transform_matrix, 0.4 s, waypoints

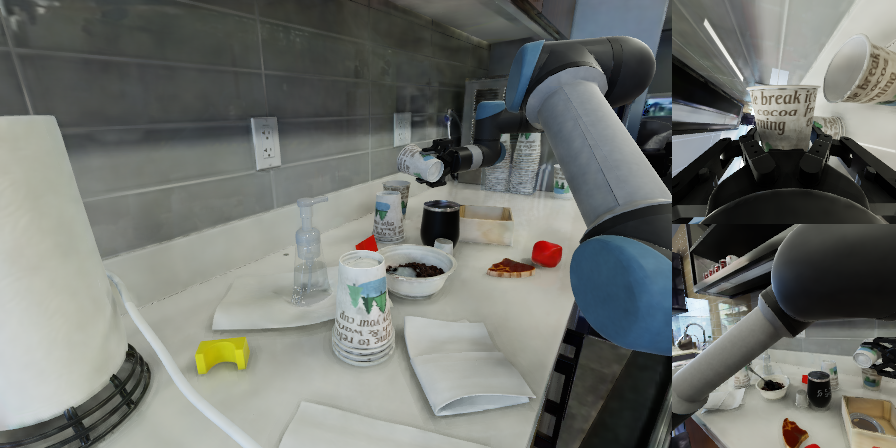R 654 -204 174, 19 98 -4, 18 -8 -98, 71. Camera 74 542 316, 76 -57 -31, -61 -79 -4
matrix: 0.964 0.185 0.192 0.654 -0.180 -0.079 0.980 -0.204 0.196 -0.980 -0.043 0.174; gripper: 0.071

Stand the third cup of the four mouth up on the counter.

matrix: 0.445 0.846 0.295 0.657 -0.100 -0.280 0.955 -0.268 0.890 -0.455 -0.040 0.110
